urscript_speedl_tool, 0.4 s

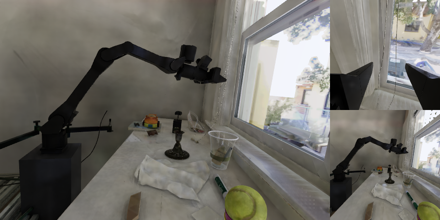R 247 -51 750, 96 14 23, 23 -1 -97, 62. Camera 248, 1 14 99, 100 -8 0

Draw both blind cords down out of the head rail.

speedl(in_tool([0.000, 0.000, 0.046, -0.05, 0.00, 0.01]), a=5)
rq_move(71)
